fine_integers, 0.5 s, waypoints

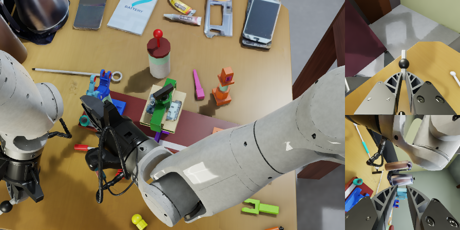R 388 238 187, 63 77 -11, 19 -1 98, 20. L 212 389 45, -46 28 -84, 66 75 -11, 12. Camera 92 42 834, 40 4 -91, 11 -99 0
38811,23813,18678,8572,19294,18290,1957,21164,38904,4452,-9462,-23953,-1300,1183

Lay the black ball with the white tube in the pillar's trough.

38817,23827,18637,8567,19294,18316,0,25973,35099,13638,-11217,-23036,-1897,0
